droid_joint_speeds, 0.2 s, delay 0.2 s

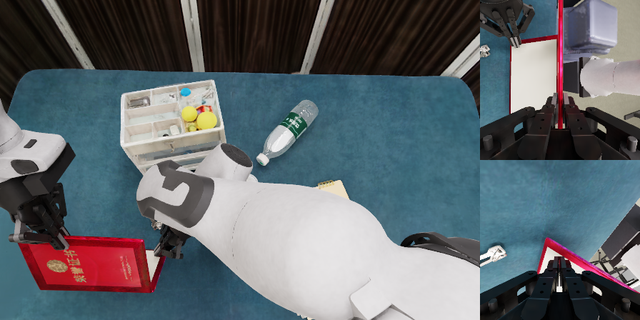R joints 19 26 17 -129 56 135 26, 335 145 60, -43 54 -73, -90 -23 36, 2. L joints 29 -9 -19 -132 -8 89 56, 331 274 271, -53 -20 -82, -84 2 54, 5. Camera 246 -29 857, 36 -1 -93, -1 -100 1

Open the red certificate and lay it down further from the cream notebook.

[0.00, 0.01, 0.00, 0.00, 0.01, 0.01, 0.00, 1.00, 0.00, 0.00, 0.00, 0.00, 0.00, 0.00, 0.00, 1.00]
